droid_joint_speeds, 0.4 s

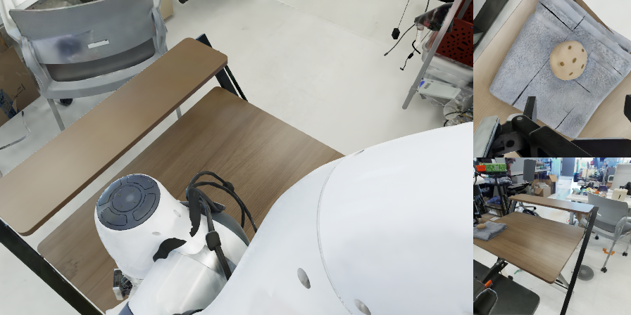R joints 50 41 -23 -111 26 148 58, 552 280 107, 3 0 -100, 73 68 2, 89. Camera 330 372 812, 35 -46 -81, -79 -61 0

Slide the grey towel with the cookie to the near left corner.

[-0.01, 0.01, 0.01, 0.01, -0.01, 0.01, 0.01, 0.00]
